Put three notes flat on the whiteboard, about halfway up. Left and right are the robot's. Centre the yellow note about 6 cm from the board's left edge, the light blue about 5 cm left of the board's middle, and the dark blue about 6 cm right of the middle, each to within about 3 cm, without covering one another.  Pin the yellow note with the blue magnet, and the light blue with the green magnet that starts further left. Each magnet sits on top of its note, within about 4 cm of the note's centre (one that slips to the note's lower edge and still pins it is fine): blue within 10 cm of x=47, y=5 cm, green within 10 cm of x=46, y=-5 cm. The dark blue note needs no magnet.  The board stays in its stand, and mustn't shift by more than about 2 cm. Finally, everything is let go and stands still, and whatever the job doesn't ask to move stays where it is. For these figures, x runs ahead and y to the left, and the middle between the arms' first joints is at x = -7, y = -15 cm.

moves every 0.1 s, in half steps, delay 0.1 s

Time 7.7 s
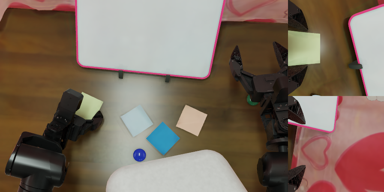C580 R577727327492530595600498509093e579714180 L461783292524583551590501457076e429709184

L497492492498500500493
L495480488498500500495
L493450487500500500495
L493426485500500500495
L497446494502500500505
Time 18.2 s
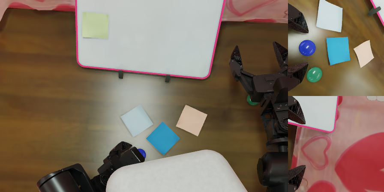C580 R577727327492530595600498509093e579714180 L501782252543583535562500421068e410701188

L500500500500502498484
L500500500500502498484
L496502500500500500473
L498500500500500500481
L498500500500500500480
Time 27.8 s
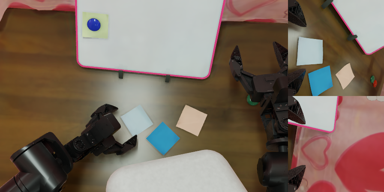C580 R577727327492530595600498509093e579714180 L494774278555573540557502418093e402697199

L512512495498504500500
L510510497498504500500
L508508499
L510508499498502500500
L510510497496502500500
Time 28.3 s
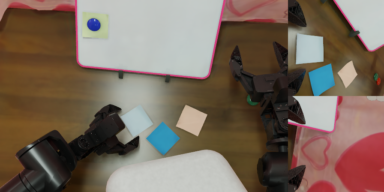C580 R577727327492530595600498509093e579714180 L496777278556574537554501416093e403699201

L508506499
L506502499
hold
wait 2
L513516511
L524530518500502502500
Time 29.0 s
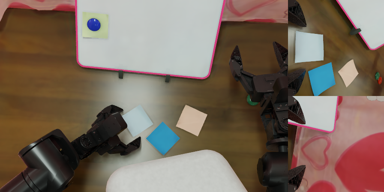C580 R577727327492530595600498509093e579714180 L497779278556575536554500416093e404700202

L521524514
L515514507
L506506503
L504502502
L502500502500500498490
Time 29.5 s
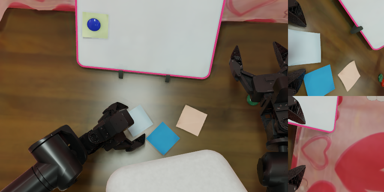C580 R577727327492530595600498509093e579714180 L500784280555576535553501415093e408704205

L502500500500500500490
L500500500500500500483
L500498500500500500487
L498500500500498500485
L496504498500498500490
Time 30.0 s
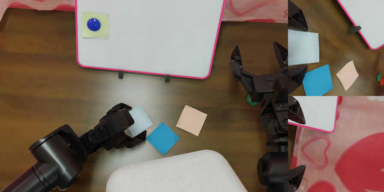C580 R577727327492530595600498509093e579714180 L501783280556575536553501415076e408704205

L493492495498500502493
L489480493498500502495
L487448493500500500495
L485424493502500500495
L492446499504500498505
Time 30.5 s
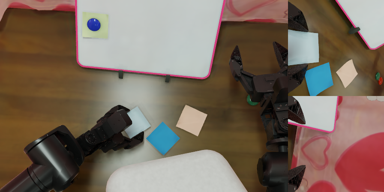C580 R577727327492530595600498509093e579714180 L499777278555576535553500416073e406702204

L498478502
hold
L500496502
L502496500
L502496500
L502496502
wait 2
L497472514508492497500
L496446528513482493500
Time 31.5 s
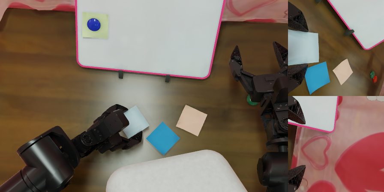C580 R577727327492530595600498509093e579714180 L498770280555574539555502417073e405700201

L498442542517478486500
L499450554519476486500
L493460559519474488500
L497460562519474486500
L496468563519474486500
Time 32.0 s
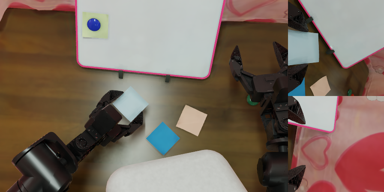C580 R577727327492530595600498509093e579714180 L497758292552560560571508430073e408701194

L496472563519474488500
L497488534509484493500e535518483
L501488538509486491500e539520487
L497478558515478489500
L498486540511484493500
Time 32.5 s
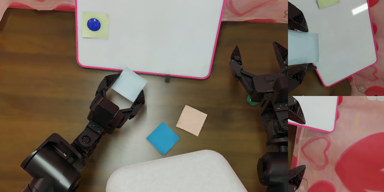C580 R577727327492530595600498509093e579714180 L496751306544546577584510446073e417706190

L502488540511486491500
L497484558515478489500
L500490542509484493500
L504492542511486493500
L499486560517480488500
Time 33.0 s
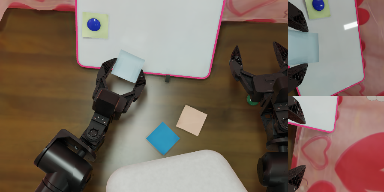C580 R577727327492530595600498509093e579714180 L494746320533531589592510462073e428711191

L504496540509486491500
L504498544511484493500
L501494562517478490500
L506500542509486491500e521514538
L506506544509488493500e514512549
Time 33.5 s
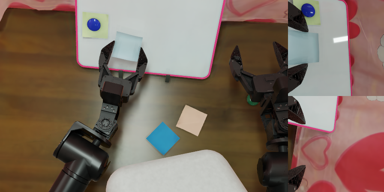C580 R577727327492530595600498509093e579714180 L494745333520518596598505479073e438716197

L503506562515486493500
L508510543507490493500
L507514532504492496500
L505516536506492497500e505504554
L507520530e489500555
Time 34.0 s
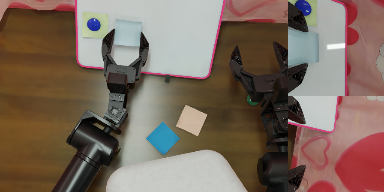C580 R577727327492530595600498509093e579714180 L494746343511510599599501489073e443718206

L510514519
L507508507500502500514
L504504502500502500511
L506500499500502500508
L504500500
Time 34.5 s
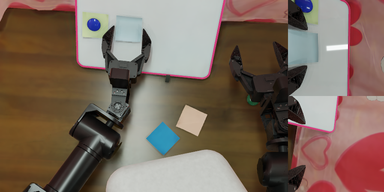C580 R577727327492530595600498509093e579714180 L494748346511509599599502489082e442718213

L504500500
L504500500
hold
L501488490
L500476478
L496460458e456490478
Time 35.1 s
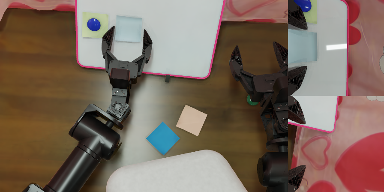C580 R577727327492530595600498509093e579714180 L495746344511509599599502489083e440718211

L495450446e447486469
L501466464
L501490486
L498502496
hold
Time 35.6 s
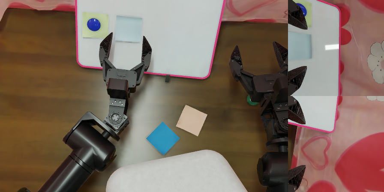C580 R577727327492530595600498509093e579714180 L494739338511509599599502488083e433716207

hold
L498504498
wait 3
L502496472492506503509
L505492441486514505509
L504484451492512505508
L506498451492512505500
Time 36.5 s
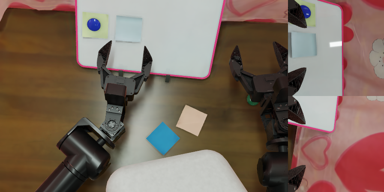C580 R577727327492530595600498509093e579714180 L494739331516515598599503483090e428714203

L511510439488514505500
L512514429486514505500
L510508451490510503500
L512512451492512503500e483484471
L513518441490514505500e479480466
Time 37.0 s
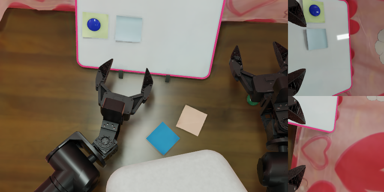C580 R577727327492530595600498509093e579714180 L497741317525525594596505472093e419709197

L512526431486514505500
L510514453490510505500
L512516453490510505500
L515522442488514503500
L516530432486516505500
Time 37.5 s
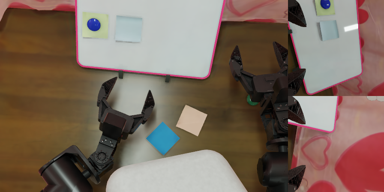C580 R577727327492530595600498509093e579714180 L499747303534535588592507462093e414705191

L512520453492510505500
L516520452492510503500e492488483
L517526442488514505500
L516532434486516505500
L512520455490510503500
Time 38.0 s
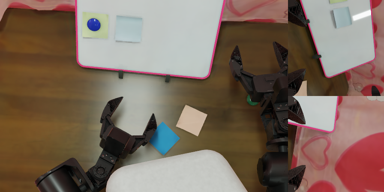C580 R577727327492530595600498509093e579714180 L503754287542546578586506450093e409700188

L514526455490510503500
L521530446488512505500
L522538436487516507500
L518522456492512503500
L517526460492510503500e505500490
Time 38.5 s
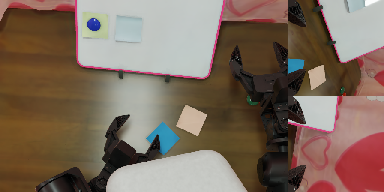C580 R577727327492530595600498509093e579714180 L506761275547554570581505442093e408698187

L522540452488512505500e511504489
L525544448486512505500
L521528464490510503500
L521524482492508501500
L523528492494508501500
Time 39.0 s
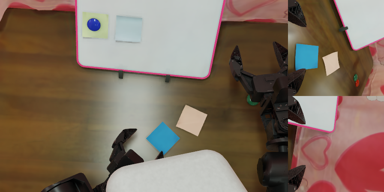C580 R577727327492530595600498509093e579714180 L511771264551562559574502433093e409699186

L522526494496506502500
L518520496496504502500
L518516496496504500500
L514512499
L512510499498504500500
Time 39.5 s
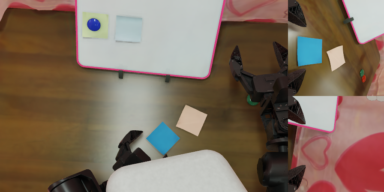C580 R577727327492530595600498509093e579714180 L515776263552565555572501430093e412702188

L512508499
L510506501498502500500
L510508497
L510506499498502500500
L508504499
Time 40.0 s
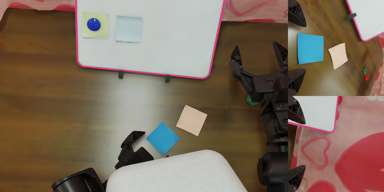C580 R577727327492530595600498509093e579714180 L516779262553567552570500429093e413704189

L506498503
L504498502
L504498502
L506498501
L504498502
hold
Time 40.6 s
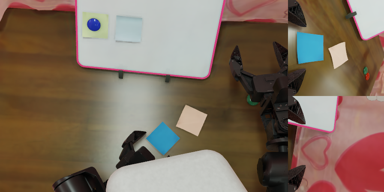C580 R577727327492530595600498509093e579714180 L517779262553567552570500428093e414704190

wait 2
L513514513
L524528526502498498500
L520522522
L509514509
L505506506
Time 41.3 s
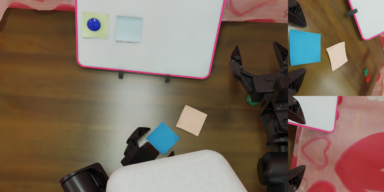C580 R577727327492530595600498509093e579714180 L520783266553566553570500429093e418707191

L504502504
L502500502500500500490
L502498500500500500490
L500498500500500500483
L500500500500500500487
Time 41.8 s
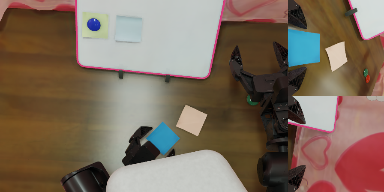C580 R577727327492530595600498509093e579714180 L521783267553566553571500429082e419708192

L498502498500500502485
L498504496498500502490
L495492492498500500493
L495480490498500500495
L489450489500500500495
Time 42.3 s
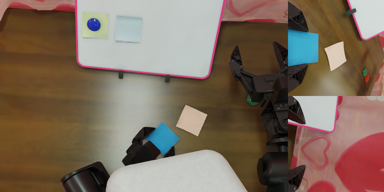C580 R577727327492530595600498509093e579714180 L520781265553567552570499429073e418707191

L483424489502500500495
L490448495502500500505
L496480500
L496498500
hold
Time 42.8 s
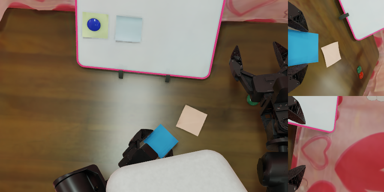C580 R577727327492530595600498509093e579714180 L519772264553567552570500429073e415705190

hold
hold
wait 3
L501470516508508503500
L501442530516518505500
L507434556523524506500
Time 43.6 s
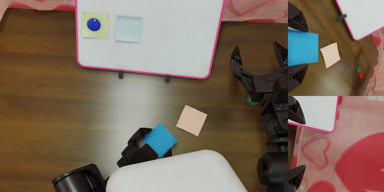C580 R577727327492530595600498509093e579714180 L518768266554566553568504426073e413705192

L506446568523526508500
L506452572523524508500
L504460570521522508500
L504472550514516505500
L503476554516516505500
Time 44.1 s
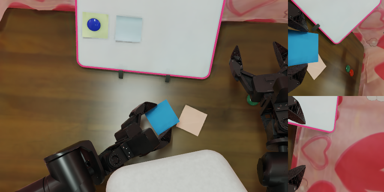C580 R577727327492530595600498509093e579714180 L519755283561559553550523416073e408704210

L505478560517520507500
L501480554515516507500e498496542
L501480556515516507500e497494538
L503482562517518507500
L499482558517514507500
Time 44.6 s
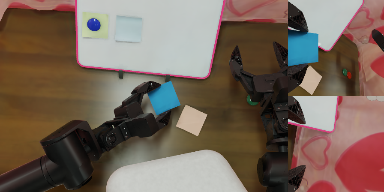C580 R577727327492530595600498509093e579714180 L521750297567555550534537414073e407702221

L501488554515516507500
L506486564517520507500
L499490558515514507500
L499492558515516507500
L504492564517520507500
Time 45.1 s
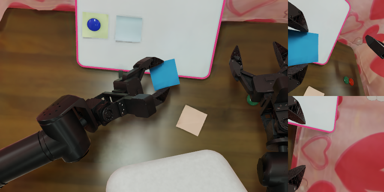C580 R577727327492530595600498509093e579714180 L522746310572552546518550415073e406699233

L495494561515514507500
L499498558515514507500
L506500564517520509500
L503500558515514507500
L503506560512512505500e527504532
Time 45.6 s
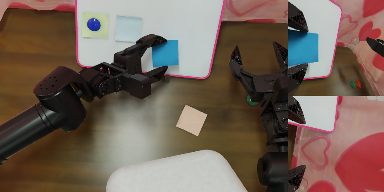C580 R577727327492530595600498509093e579714180 L522745325576550543504562421073e409697242

L508514564512518505500
L503510560510512505500
L500514548508506505500
L509520535506508503500
L505520530
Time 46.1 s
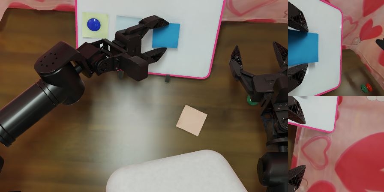C580 R577727327492530595600498509093e579714180 L523748338578549539493569428073e415697250

L502514520
L505508508500500500514
L504504502500500500511
L504500500500502500508
L504500500
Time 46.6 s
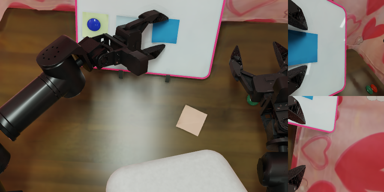C580 R577727327492530595600498509093e579714180 L523750341578549539492570429082e418697252

hold
L506500497
hold
L501488490
L498476478
